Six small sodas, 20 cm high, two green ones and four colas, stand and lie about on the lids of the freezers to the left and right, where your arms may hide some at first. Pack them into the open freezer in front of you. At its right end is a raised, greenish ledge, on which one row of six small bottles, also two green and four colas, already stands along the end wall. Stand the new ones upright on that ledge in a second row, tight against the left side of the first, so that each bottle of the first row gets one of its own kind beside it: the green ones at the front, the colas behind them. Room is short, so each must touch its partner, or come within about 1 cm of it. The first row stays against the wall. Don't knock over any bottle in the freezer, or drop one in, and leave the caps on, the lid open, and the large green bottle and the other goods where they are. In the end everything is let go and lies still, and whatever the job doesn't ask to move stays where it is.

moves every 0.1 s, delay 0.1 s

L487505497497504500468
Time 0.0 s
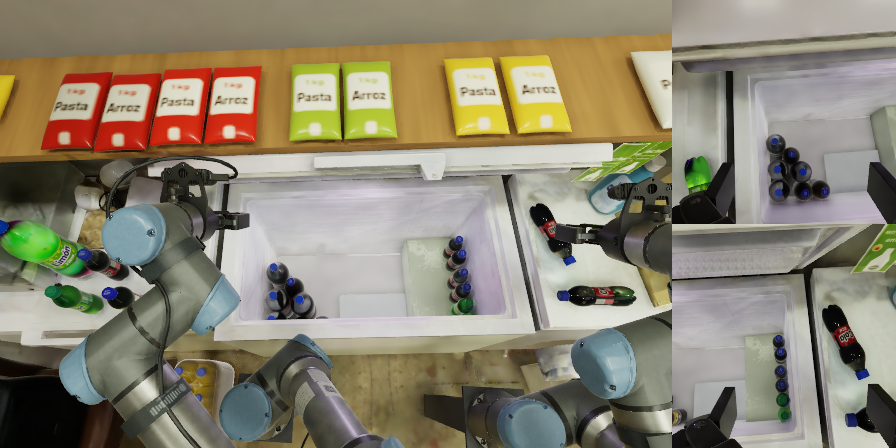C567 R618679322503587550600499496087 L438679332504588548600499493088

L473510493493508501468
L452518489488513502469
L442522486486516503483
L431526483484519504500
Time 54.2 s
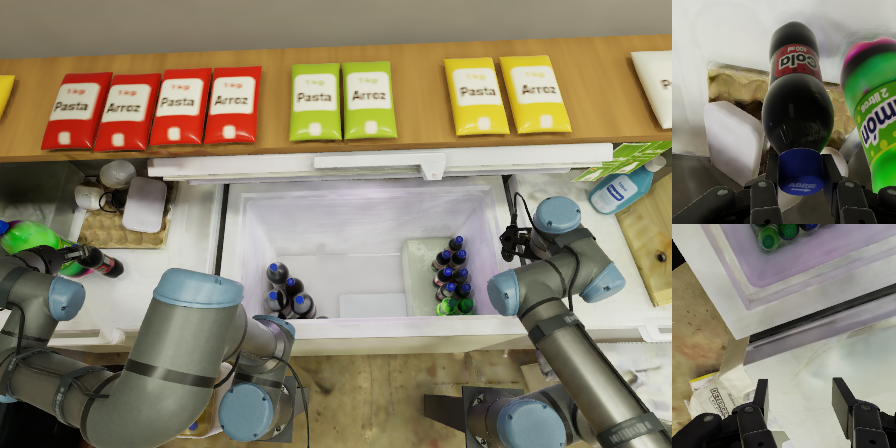C567 R626740314531594488535500594046 L330727333491585552402500482031

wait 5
L515499502
L529498504
L552496507500501500490
L562495508500502500490
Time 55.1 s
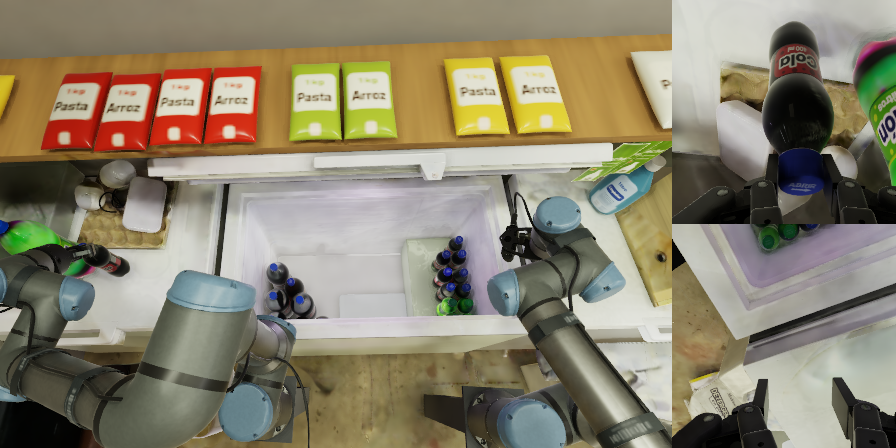C567 R626740314531594488535500594046 L335727333491585552402500482031

L575496510500503500490
L577497511
L580499513500503500490
L580500514
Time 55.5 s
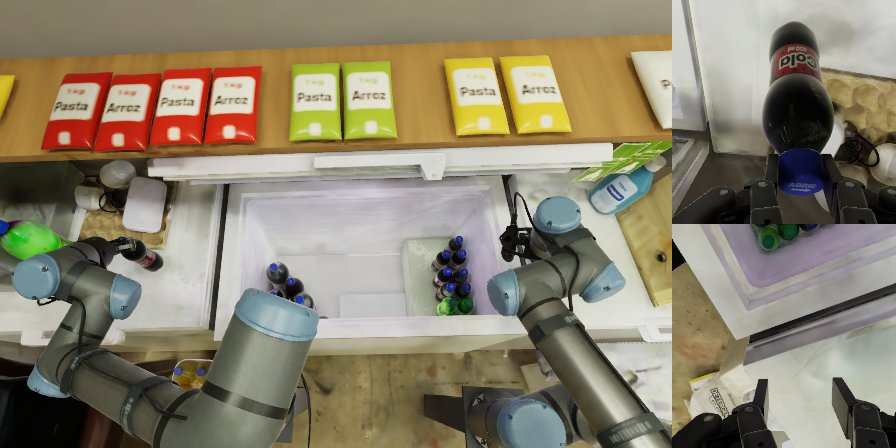C567 R626740314531594488535500594046 L364725337492585552401500485031

L580504515500503500490
L580507515500503500490
L578514516500503500490
L578519516500503500490
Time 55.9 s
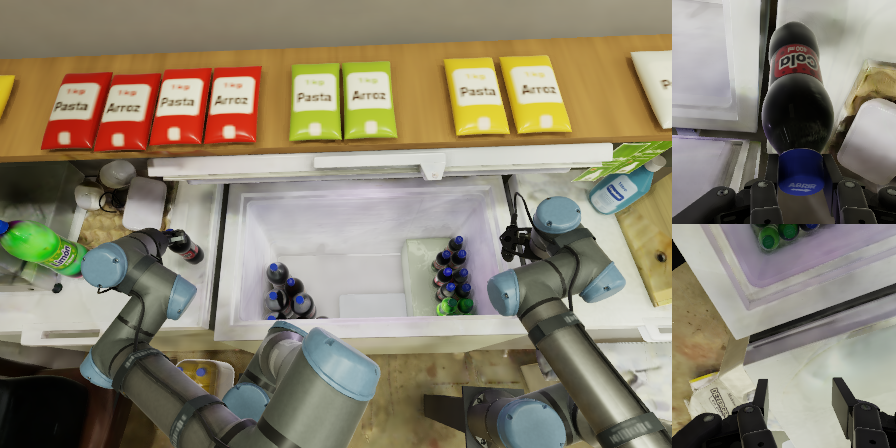C567 R626740314531594488535500594046 L393727343494585553401500489031

L576527516
L574530516500503499490
L572536516
L570538516500503500490
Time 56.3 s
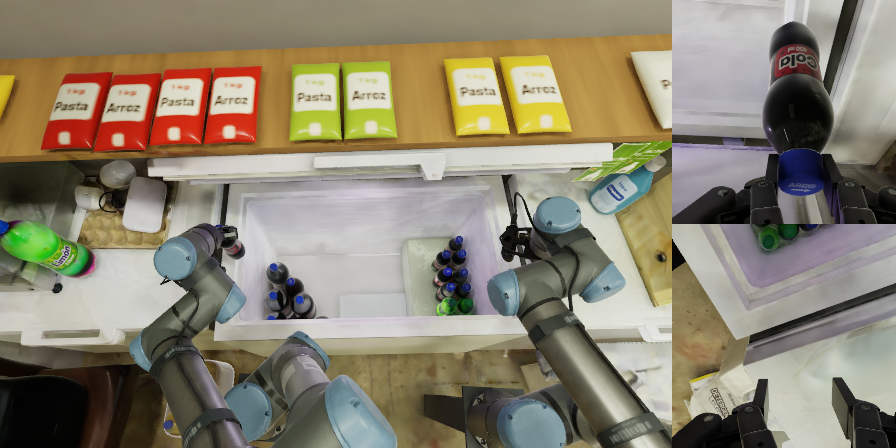C567 R626740314531594488535500594046 L421736348496585553400500492031

L569542515500503500490
L568543515500503500490
L567546515499503500490
L567546515
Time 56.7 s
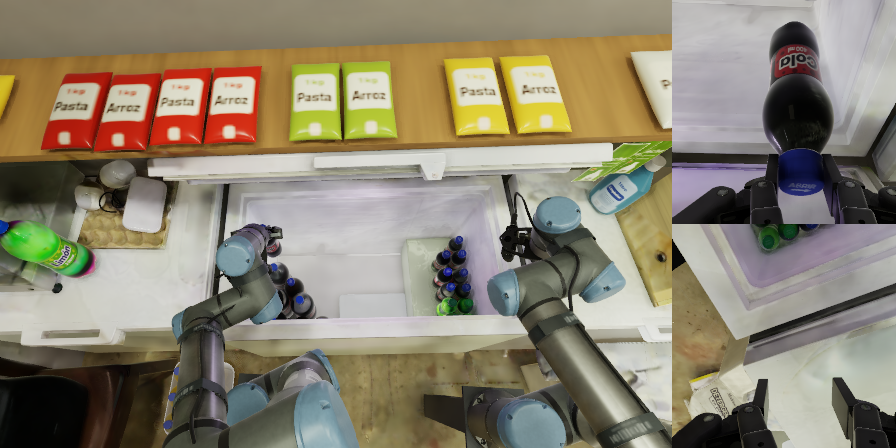C567 R626740314531594488535500594046 L447751354498585553400500496031

L566547515499503500490
L566547516
L565548516500503500490
L565548516
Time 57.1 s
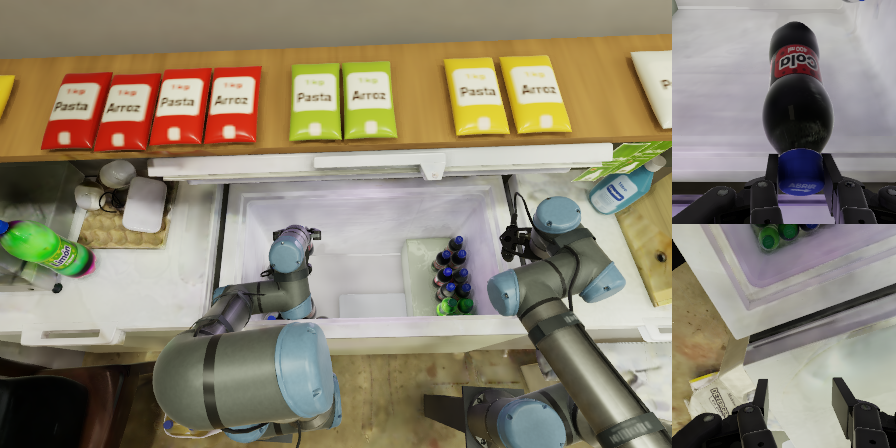C567 R626740314531594488535500594046 L471768360500585553400500499031

L565548516500503500490
L565548516500503500490
L565548515500503500490
L565548515500503500490
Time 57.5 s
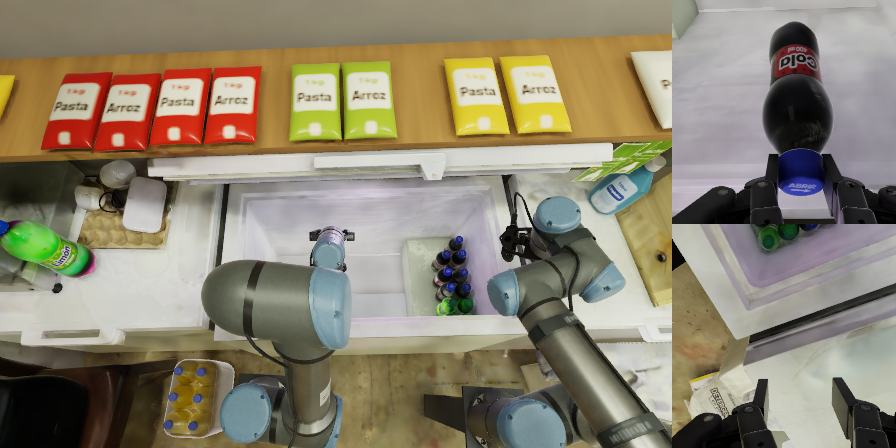C567 R626740314531594488535500594046 L495786365502585553400500502030

L565548516
L564549516500503500490
L565549515
L564549515500503500490
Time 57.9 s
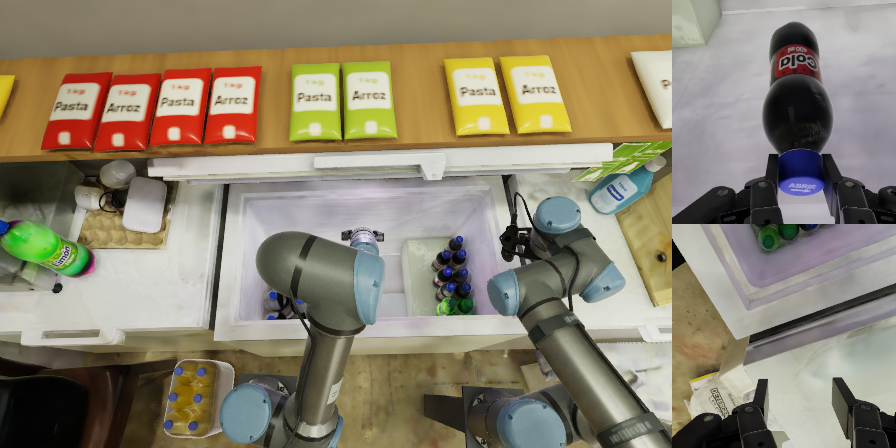C567 R626740314531594488535500594046 L519803371503585553400500506030

L565549515
L564549515499503501490
L565549514
L564549515500503501490
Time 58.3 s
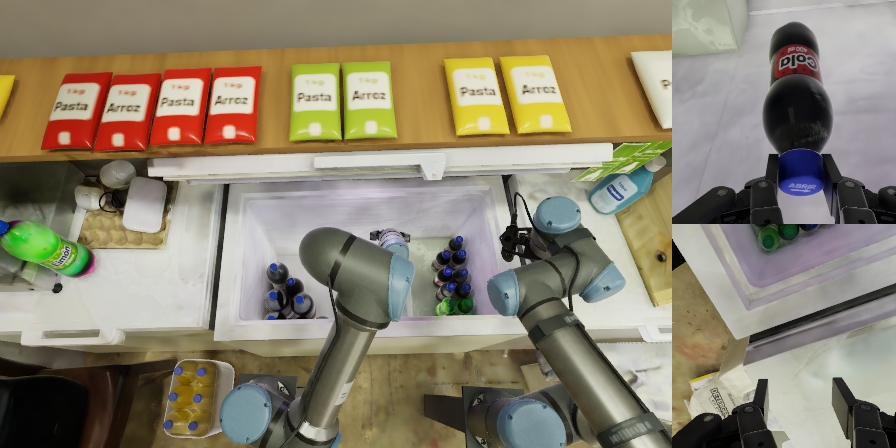C567 R626740314531594488535500594046 L543820377505585553400500509030

L564550515500503500490
L564550515500503500490
L563549514499502500490
L562548514500502501490
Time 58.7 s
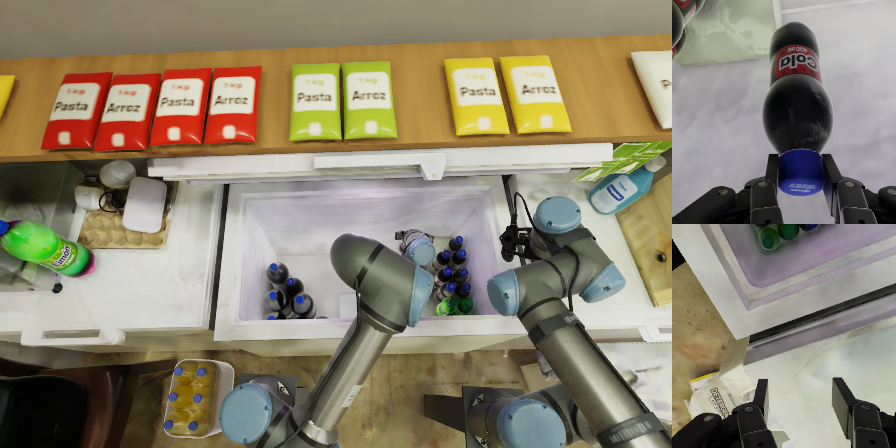C567 R626740314531594488535500594046 L567838383507585553401500513030

L555543513500502501490
L548539512500502500490
L536530509
L529525507499501500490
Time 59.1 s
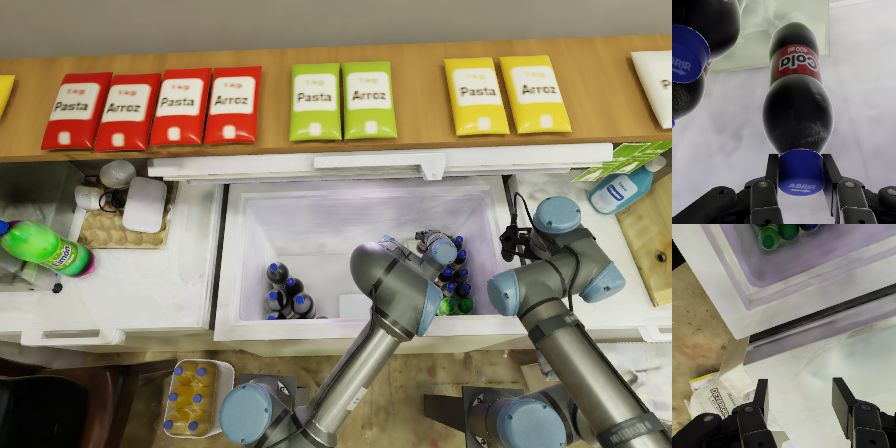C567 R626740314531594488535500594046 L585851387508585553401500515030

L515514502
L505507501
L499502499
hold
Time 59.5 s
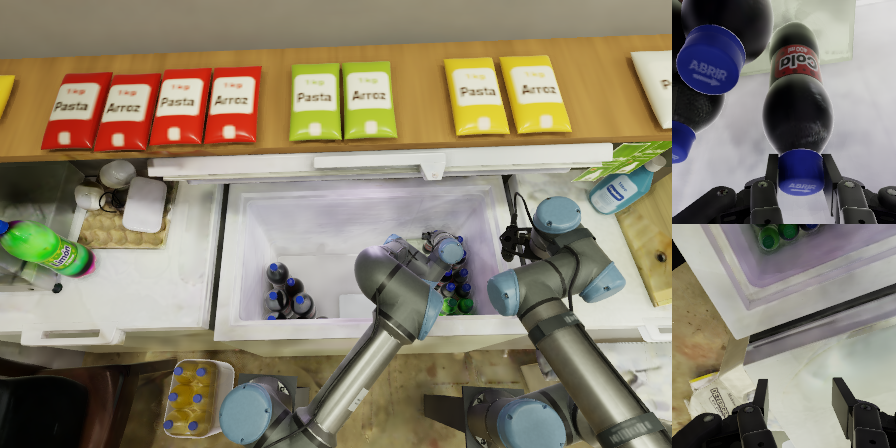C567 R626740314531594488535500594046 L593857389508585552401500516030

hold
L503503498
L508505496
L513507493
L515509492501500500490
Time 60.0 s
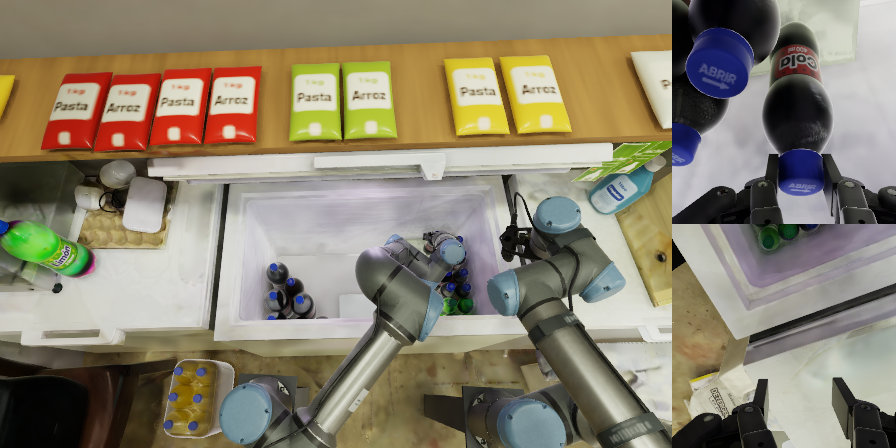C567 R626740314531594488535500594046 L595858388508585552401500516030

L515509492
L514510492
L510507494
L506507496
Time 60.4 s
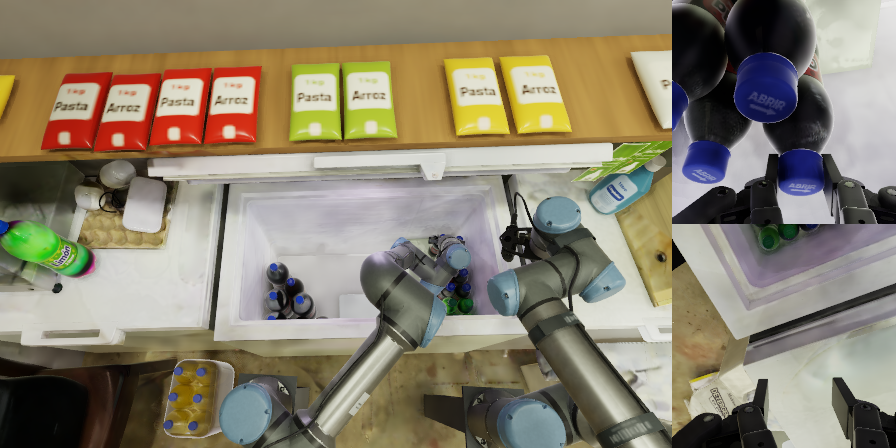C567 R626740314531594488535500594046 L600861385509584553401500516030

L502504499500500500516
L500504499500500500516
L500502499500500500516
L500502499499500500508
